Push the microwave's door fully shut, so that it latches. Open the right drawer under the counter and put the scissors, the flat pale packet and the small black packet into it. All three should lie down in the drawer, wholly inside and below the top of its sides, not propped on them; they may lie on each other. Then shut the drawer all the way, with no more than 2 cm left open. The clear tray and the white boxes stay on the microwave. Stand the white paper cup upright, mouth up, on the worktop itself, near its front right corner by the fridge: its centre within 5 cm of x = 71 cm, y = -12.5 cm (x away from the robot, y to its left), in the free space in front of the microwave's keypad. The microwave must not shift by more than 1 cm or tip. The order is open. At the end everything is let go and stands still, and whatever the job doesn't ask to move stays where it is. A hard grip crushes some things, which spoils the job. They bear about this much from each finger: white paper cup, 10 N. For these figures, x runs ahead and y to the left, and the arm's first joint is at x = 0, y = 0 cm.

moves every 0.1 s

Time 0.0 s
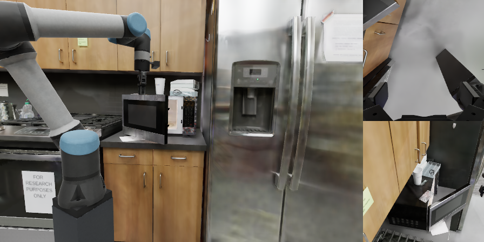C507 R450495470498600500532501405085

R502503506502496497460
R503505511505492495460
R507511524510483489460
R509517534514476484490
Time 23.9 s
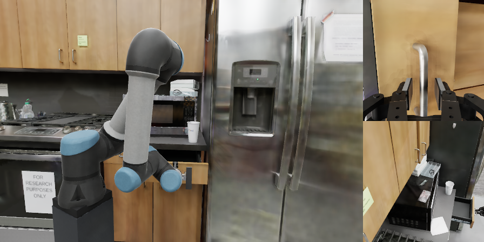C507 R495595466504534594498594466028

R500484471
R499476463499500500500
R500455470496501500500
R500437480494501500500
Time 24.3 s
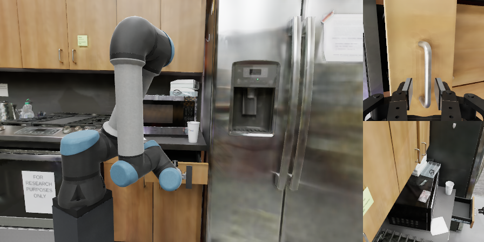C507 R495589459505535593498593465028

R499421500491502501493
R498411517489502501493
R495411537488502501493
R493413553487502501490
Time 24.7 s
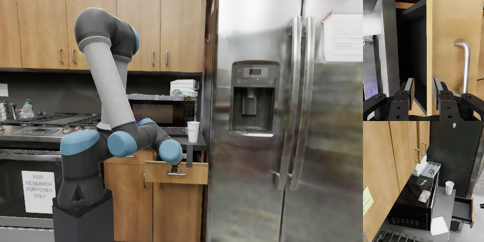C507 R495569461506544590497590456023

R492415564487502501500
R492416571487502501500
R492416574488502501500
R492416576488502501500
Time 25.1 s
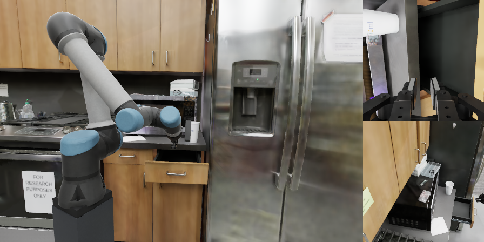C507 R494550477506554584494584446018

R493416577488502500500
R493417577488502500500
R493417577488502500500
R493417577488502500500
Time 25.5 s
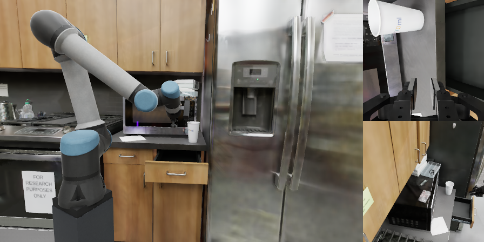C507 R493531495507563578493578438018

R493416577488502500500
R492417577488502500500
R492418577488502501500
R492418577488502501500
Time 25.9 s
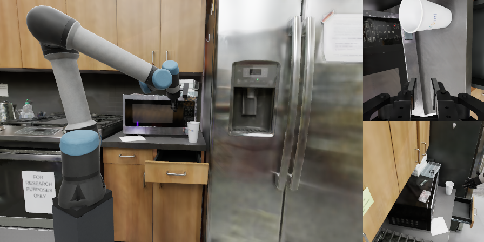C507 R492511513508571570492571430018

R492419577488502501500
R492419577487502501500
R492423579487502501500
R492426582487502501500
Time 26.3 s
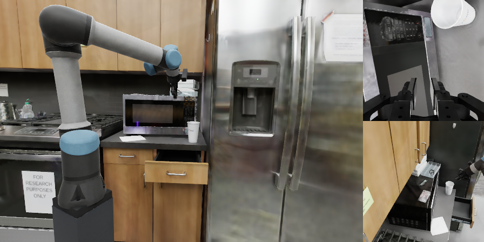C507 R491492531508578562489563423018

R493432587487501501500
R493438591487501501500
R495448596487501502500
R495457600487501502500
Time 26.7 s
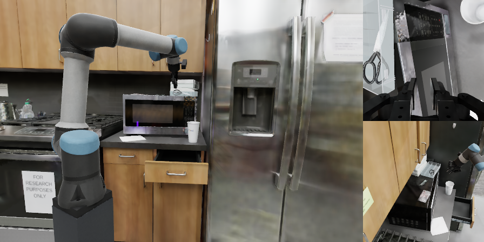C507 R490476552508584554488554417018

R496469599487500502500
R497479597488500501500
R497488582490500501500
R498495568492500501500
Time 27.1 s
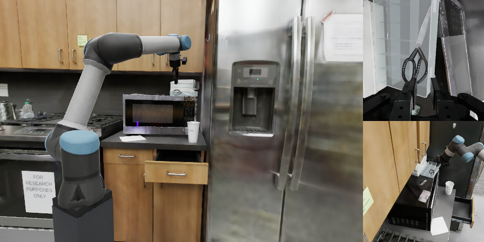C507 R491469575507589545487545412018

R497499546495500501500
R498502529497500501500
R498503516
R498503509
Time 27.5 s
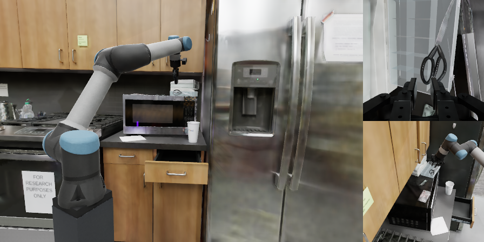C507 R490468583506590542486543411018

R498503506
R498502504
R499502502
hold
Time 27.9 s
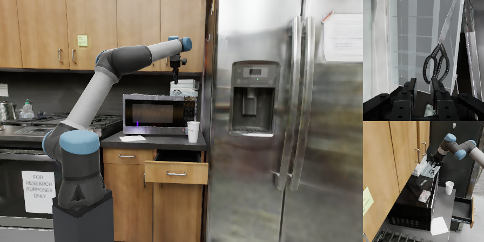C507 R490469584506591542486542410018

hold
hold
hold
hold
hold
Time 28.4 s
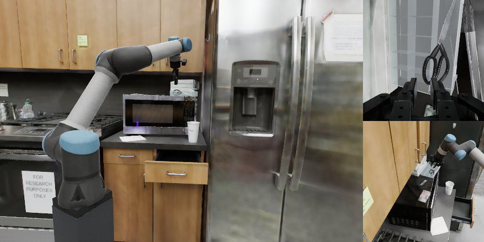C507 R490469584506591542486542410018

R500498499
R500497499
R500497499
R500498499
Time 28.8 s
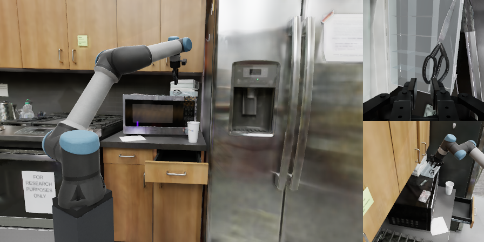C507 R490469584506591542486542410018

hold
hold
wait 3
R502510504497500500500
R504519508495500500500
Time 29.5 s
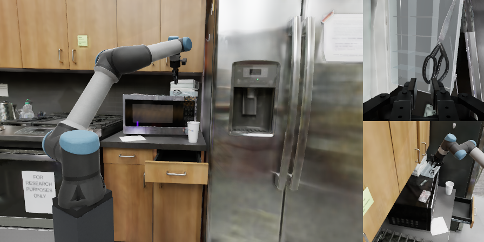C507 R490469584506591541486542410018

R504527511495500500500
R504532514495500501500
R502532513496500501500
R501529513
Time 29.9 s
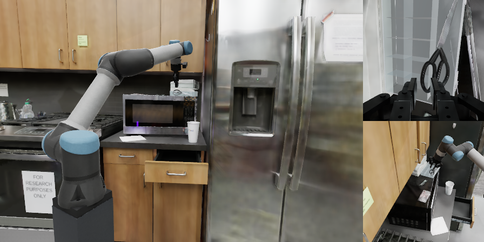C507 R491475586506592538486538409018

R501524511
R500521509
R500516507
R499512505
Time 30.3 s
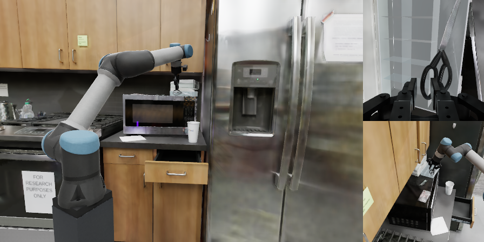C507 R492479588506593537486538408018

R499509504
R499507503
R499507503500500500482
R499506503500500500482
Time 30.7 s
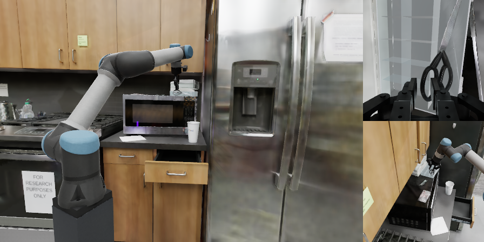C507 R492480588506593537486538408018

R499506503500500500482
R499504502
R499502501499500500491
R499501500499500500493
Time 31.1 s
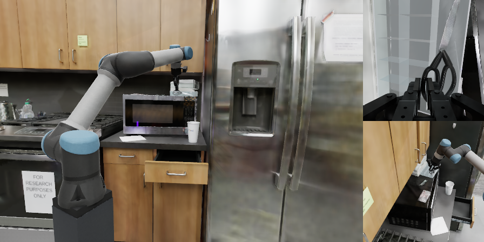C507 R492481589506593537486538408008

R500491500502500500493
R500481499505500499493
R500470499508500499493
R500460499511500498493
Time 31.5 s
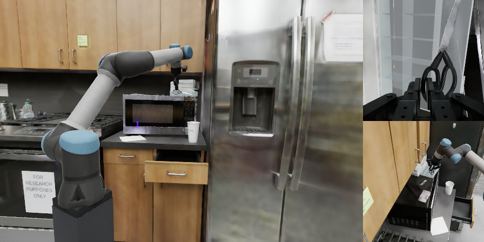C507 R491479589506592540486540409008

R501457498511500498493
R501456498511500498493
R501465497509500499493
R502474497506500499493
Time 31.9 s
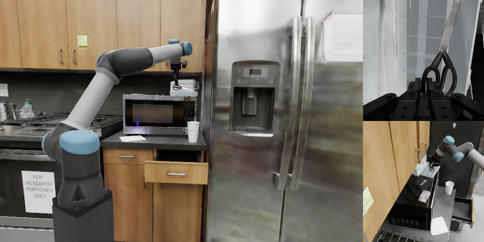C507 R491470590507588547487547413008

R502482497504500499493
R502488497
R502490497
R501491497
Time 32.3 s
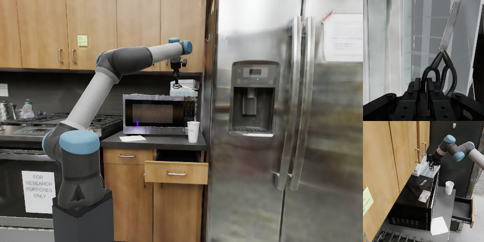C507 R491468590507587549487549414008

R501493497
R501495497
R501497498
hold
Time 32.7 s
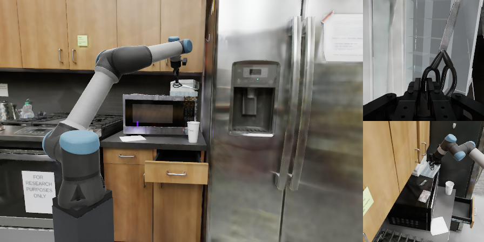C507 R492466589508587549488550414008

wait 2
R499502501
R499502501
R499502501
R499502501
R499502501
R499502501
hold
R500502490499500501493
R500502479497499501493
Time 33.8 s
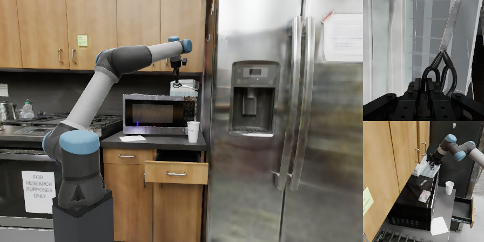C507 R491467588507587549487550414008

R501503455494499501493
R502502434492498500493
R502508414489497500493
R502515401487497500493
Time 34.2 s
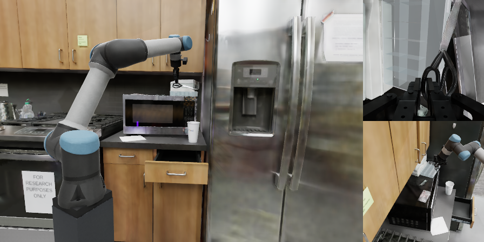C507 R491469575506590543488544411008

R501529397485497500493
R500541397484496501493
R498557404483496501493
R498569411483496501493
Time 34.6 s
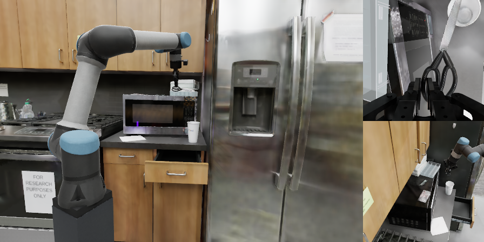C507 R491478551504595531491531405007

R497581422484496501493
R497589431485496500493
R497594438485497500493
R497597443485497500493
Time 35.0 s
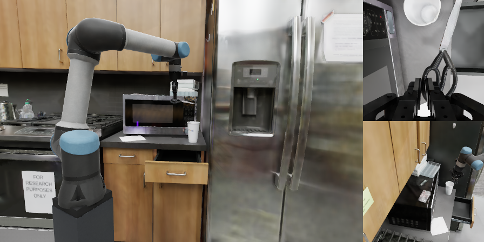C507 R490500534502598518494518402007

R497599445486497500493
R497600446486497500493
R497600447486496500493
R497600447486496500493
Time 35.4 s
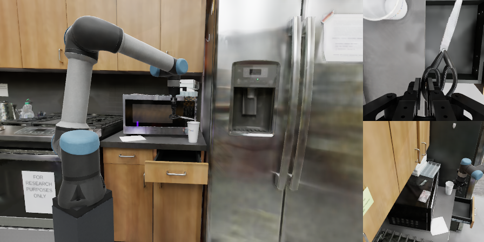C507 R489524522501600505497505400007

R497600447485496500493
R497601447485496500493
R497602448485497500493
R497603449486497501493
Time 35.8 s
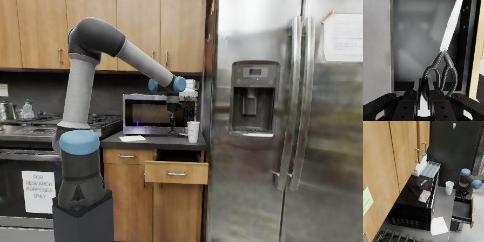C507 R488549509501600493500493400007

R498605456488497501493
R498607463490498501493
R499603474493498500493
R499597483496499500493
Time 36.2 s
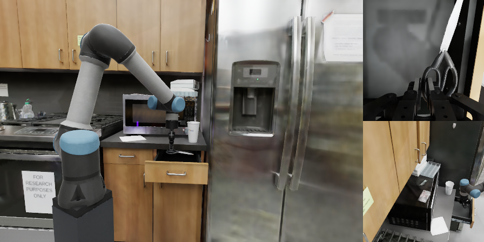C507 R487574501500599484502484401007

R500581490
R500566494
R501551496
R501541497
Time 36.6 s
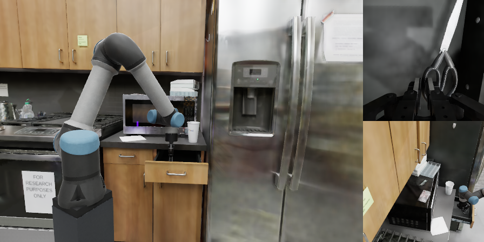C507 R487591499500599483503483402007

R501528498500500500516
R501518498500500500516
R501510498500500500516
R501505499500500500516
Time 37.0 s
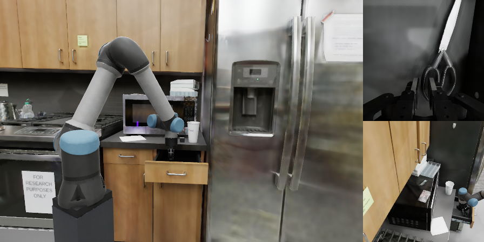C507 R487597499500599483503483402018

R501502499500500500512
hold
hold
R501498500
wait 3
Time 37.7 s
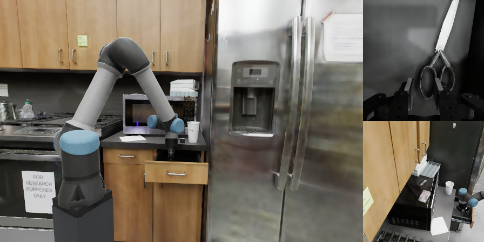C507 R487597498500598483503483402024

R500498501
R501498501
R501498501
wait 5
R500490500
R500480500
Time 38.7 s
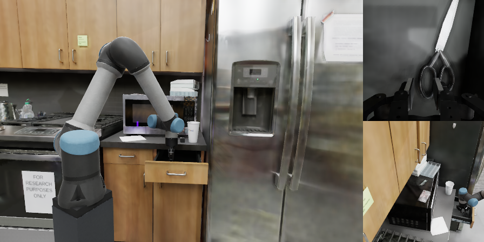C507 R487596498500599483503483402024

R499463500501502502500
R499450500502504504500
R499431501505508507500
R498415501507511511500
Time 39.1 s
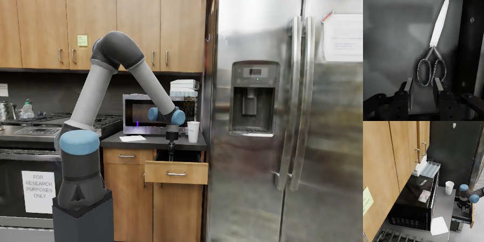C507 R487585499497599485500485401024

R496404506509513513500
R494397510511515515500
R490395520512515516528
R486395529512516516528
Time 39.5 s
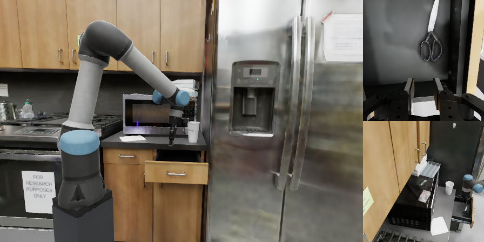C507 R486561501484599494490493401024

R482398539512516517528
R480401547511516517528
R478403552511516517518
R477404555511516517500
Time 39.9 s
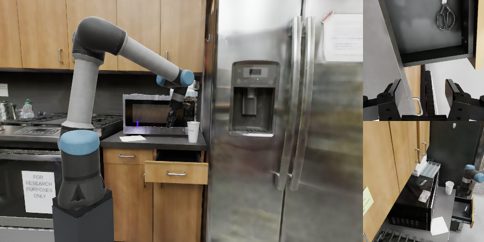C507 R482537512471596507477500403052

R476404556511516516500
R475404557511516516500
R475405558511516516500
R475406558511515517500
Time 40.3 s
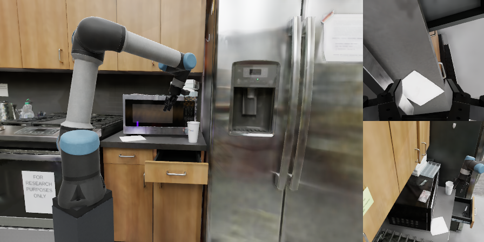C507 R477514526461590521464506407052

R475408561511515517500
R475410563511515517500
R475418570510514515500
R475425577509513514500
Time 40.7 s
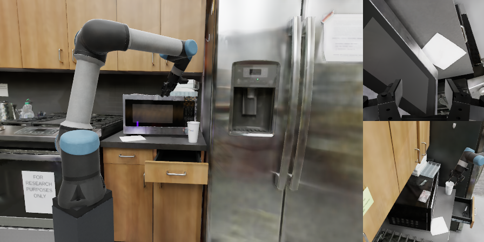C507 R472491541454582535452509413052

R475440587507510512500
R475453595506508510500
R476470601504505507500
R476483606503503505500
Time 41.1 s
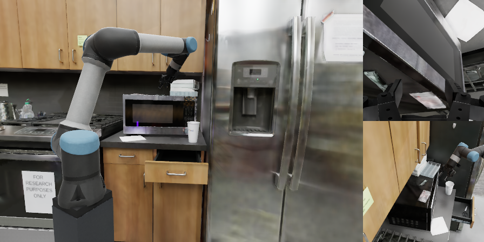C507 R467478563450575543445510417052

R478493604501502503500
R479500601
R482503585
R485505569
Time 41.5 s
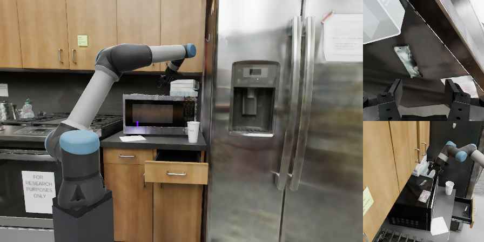C507 R463476586450574544443510418052

R489506547
R493506529
R496506516
R497505509
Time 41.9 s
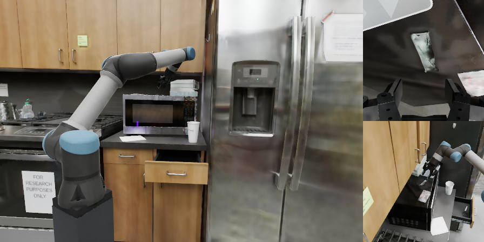C507 R461476595450574544443510418052

R498505505
R498504503
R499503501
R500502500
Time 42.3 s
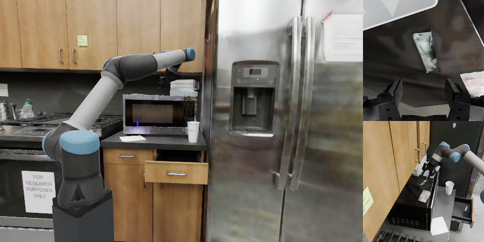C507 R460477596449574544443510418052

hold
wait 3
R498509500496500501500
R496518502492501502500
R494525504491501502500
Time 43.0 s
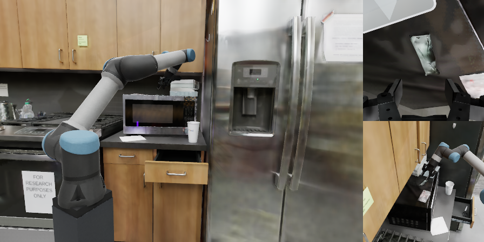C507 R460480596449575542443507418052

R492529505491501502500
R492528506493501502500
R492525505496501501500
R494520504
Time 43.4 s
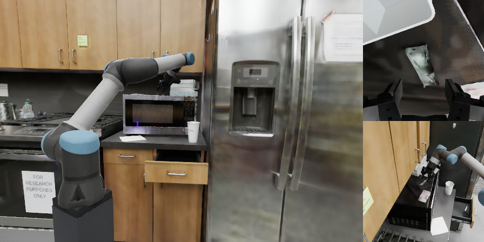C507 R458486597448576538442501418052

R495517504
R496510502
R497505501
R498501501
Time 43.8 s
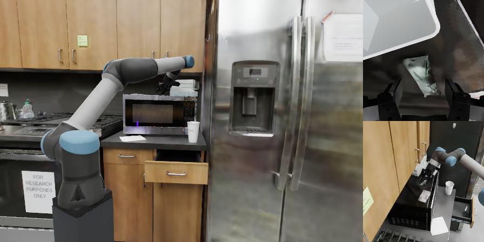C507 R458490598447577537442500419052

R499498500
R499497500500500500460
R499497500500500500460
R499497500500500500460
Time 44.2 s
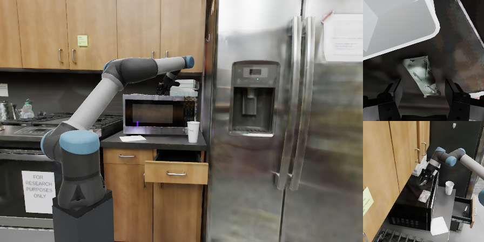C507 R457490598447577537442500419047

R499498500
R499499500500500500460
R500499500500500500472
R500494500500500500476
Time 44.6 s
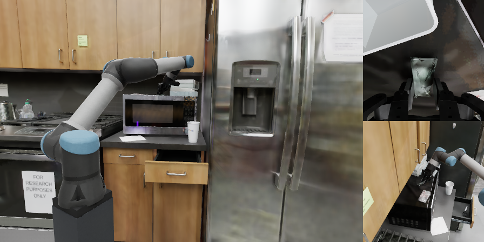C507 R457489598447577537442500419024

R500488499500500500476
R501478496502500499476
R501471494503500499490
R502470492504500499490
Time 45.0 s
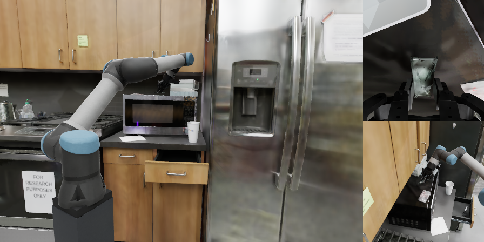C507 R457485597448576538442501419024

R502468491505500499490
R502475492504500499490
R502483494503500499490
R503490496
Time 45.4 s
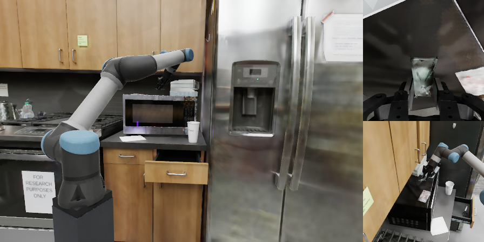C507 R457479596448576540442504419024

R503494498
R503497498
R503498499
R502498499
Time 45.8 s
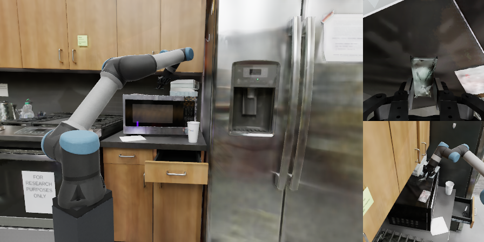C507 R457478595449576541442505419024

hold
hold
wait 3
R503501490500499500490
R507501480500498500490
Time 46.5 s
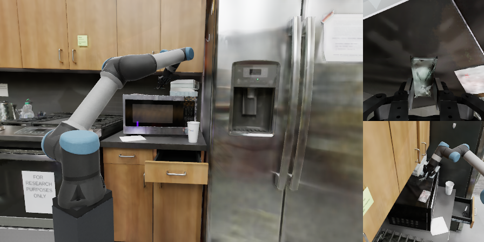C507 R458477595449576541442505419024

R514500457501495500490
R521499438501493500490
R527501419502491500490
R531502407502490499490
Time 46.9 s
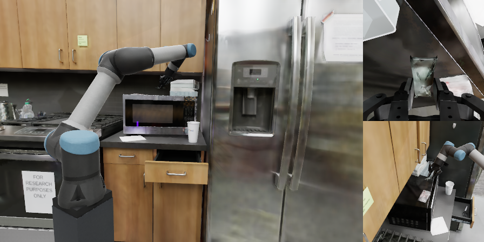C507 R462477581447575539447506416024

R531514401502489499490
R531525398502489499490
R527544403502488499490
R524559409502488499490
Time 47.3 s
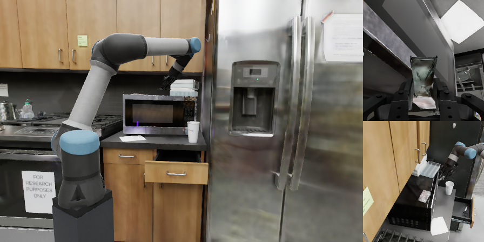C507 R470482558444575535455508411024

R520573417502488499490
R518583424502488499490
R516589428502488499490
R515592431502489499490
